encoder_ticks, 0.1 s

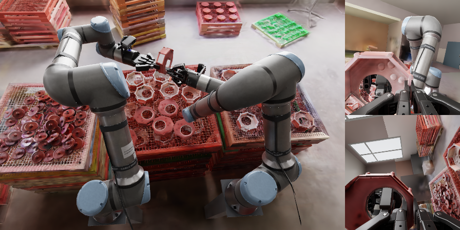R joints -61 -124 -119 63 123 97, 560 11 280, 48 88 0, -12 6 -99, 14. L joints -79 -127 -64 -169 39 173, 526 56 340, -48 -88 1, -87 47 13, 5. Camera -123 26 954, 53 -3 -85, -6 -100 0
1349,637,697,2761,3449,3154,14,1148,603,1315,125,2492,4012,5

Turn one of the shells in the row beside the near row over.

1349,637,697,2761,3449,3154,34,1148,603,1315,125,2492,4012,0
